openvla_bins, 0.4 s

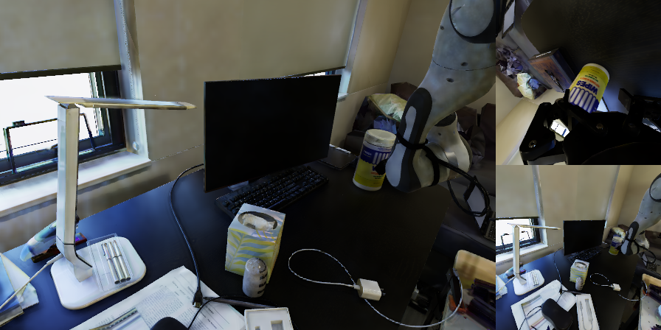R 477 3 995, 14 35 93, -88 48 -4, 88. Camera 571, 8 -88 -46

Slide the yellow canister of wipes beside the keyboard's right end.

done
